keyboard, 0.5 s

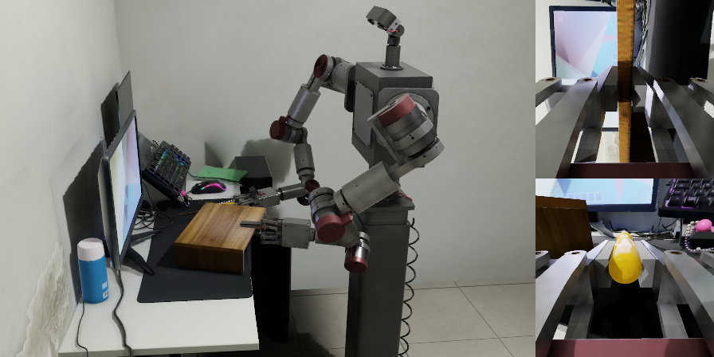R -155 820 1950, -92 7 -39, -39 0 92, 19. L -69 776 1680, -98 -1 22, -1 100 1, 11. Camera 856, 0 34 94, 100 0 0

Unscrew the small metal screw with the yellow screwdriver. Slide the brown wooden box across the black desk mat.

R> a4 r25 w18 i1 q7 l1 x19 L> a8 r2 s1 e7 x11
